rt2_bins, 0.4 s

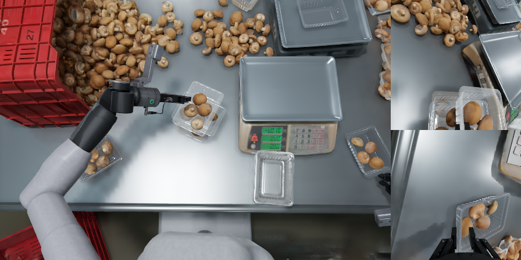R 254 -586 75, 53 19 -82, 78 27 57, 19. L 514 62 144, 24 -65 -72, -36 -75 55, 7. Camera 154 3 1037, 27 3 -96, 1 -100 -3

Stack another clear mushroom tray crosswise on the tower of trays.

0 128 128 128 128 128 128 183 129 127 128 128 128 128 237
